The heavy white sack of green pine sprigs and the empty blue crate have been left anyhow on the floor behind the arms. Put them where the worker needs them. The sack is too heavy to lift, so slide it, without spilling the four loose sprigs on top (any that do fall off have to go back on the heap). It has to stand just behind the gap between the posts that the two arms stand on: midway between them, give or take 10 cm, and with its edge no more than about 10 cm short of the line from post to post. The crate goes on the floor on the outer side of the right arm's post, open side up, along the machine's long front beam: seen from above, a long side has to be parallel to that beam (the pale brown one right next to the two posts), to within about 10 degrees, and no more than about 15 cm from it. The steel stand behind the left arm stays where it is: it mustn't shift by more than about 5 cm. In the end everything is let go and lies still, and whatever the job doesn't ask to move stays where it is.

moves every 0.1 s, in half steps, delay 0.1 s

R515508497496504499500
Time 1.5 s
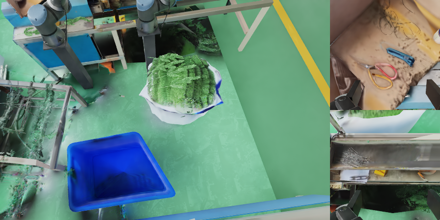C568 R467674620491589545598499522088 L276674582494589545598498519087

R531514493493506496500
R562530484485514494500
R582538477479518493500
R614554464471528493500
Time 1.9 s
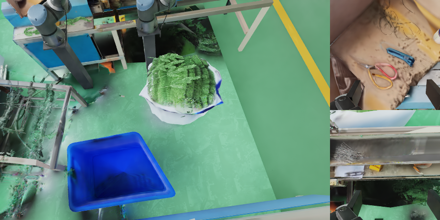C568 R476678617496592538599498514088 L276674582494589545598498519087

R630560456467532492500
R644562442463538493500
R643560436462538495500
R639556427461540499500
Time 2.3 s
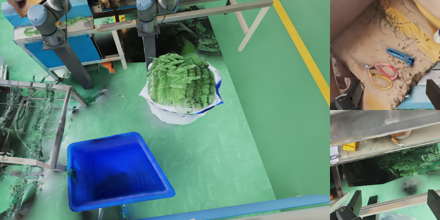C568 R497688610506598520600495496088 L276674582494589545598498519087

R636556422461540501500
R632550415462542503500
R631550409464542506500
R627546401465542508500
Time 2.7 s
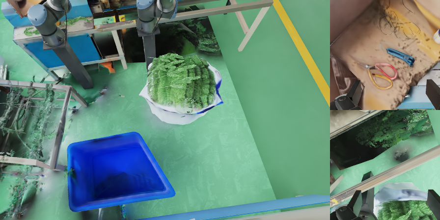C568 R522698595507600494596492473088 L276674582494589545598498519087

R626544399467540510500
R621542394468540513500
R618544389471540516500
R610544385475540517500
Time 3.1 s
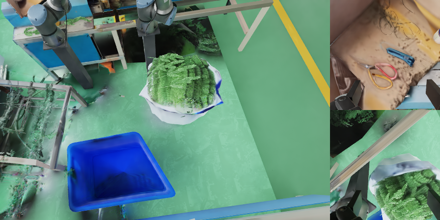C568 R547707574494595471585490449088 L276674582494589545598498519087

R609544382477540517500
R606542380481538518500
R602544377483536519500
R597546373487534518500
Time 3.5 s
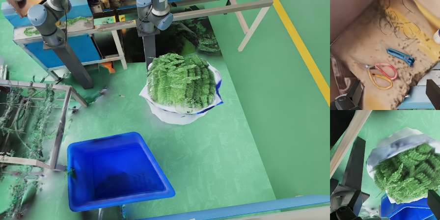C568 R564714555477590463573491433088 L276674582494589545598498519087

R595548373487534518500
R590550370492532515500
R588550369494532515500
R582554366497530512500
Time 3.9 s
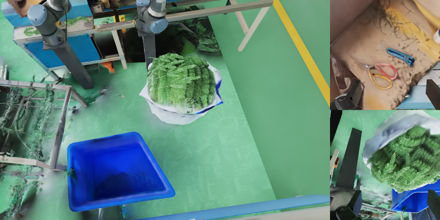C568 R580722532461584464558493419088 L276674582494589545598498519087

R582554368500528510500
R576558364501526506500
R576556364502526507500
R573558361503526503500
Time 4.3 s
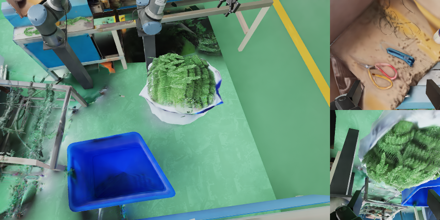C568 R597734505449582473542496409088 L276674582494589545598498519087

R571558361504524501500
R569560360505522497500
R571558359505522495500
R569556360506520493500
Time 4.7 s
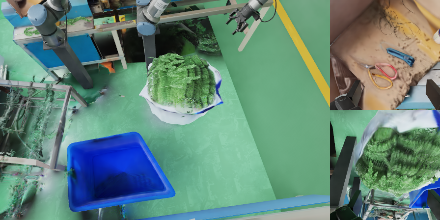C568 R609744480446582483528498404088 L276674582494589545598498519087

R571554363505520489500
R562544379505516489500
R557536394505514487500
R541524426504508491500
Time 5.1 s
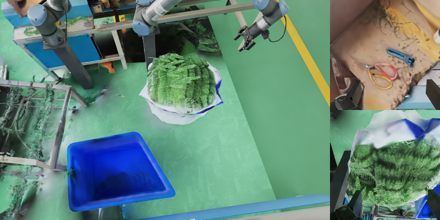C568 R620751459450586490518499402088 L276674582494589545598498519087

R532518446502506492500
R514508475
R507504489
hold
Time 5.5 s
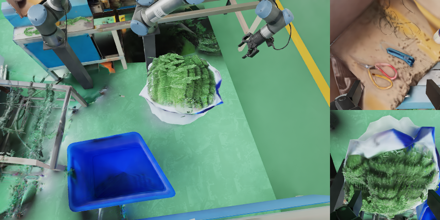C568 R625754451453588493515500401088 L276674582494589545598498519087

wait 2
R502516499
R503532497
R506566493499500504500
R507590489499498506500
